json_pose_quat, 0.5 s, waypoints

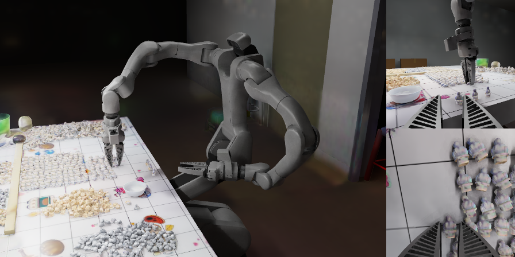R 281 -111 18, -1 -12 -99, 100 -6 0, 27. L 21 113 59, 89 -45 2, -45 -89 0, 32. Base. Camera 467 1606 805, -30 -89 -34, -95 31 0
{"right": {"position": [0.281, -0.111, 0.018], "rotation": [0.041, 0.726, 0.685, -0.045], "gripper": 0.027}, "left": {"position": [0.021, 0.113, 0.059], "rotation": [0.164, 0.681, -0.162, 0.695], "gripper": 0.032}, "base": [0.000, 0.000, 0.000]}

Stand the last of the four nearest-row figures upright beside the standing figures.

{"right": {"position": [0.281, -0.111, 0.017], "rotation": [0.043, 0.724, 0.687, -0.043], "gripper": 0.017}, "left": {"rotation": [0.165, 0.681, -0.162, 0.695], "gripper": 0.033}}
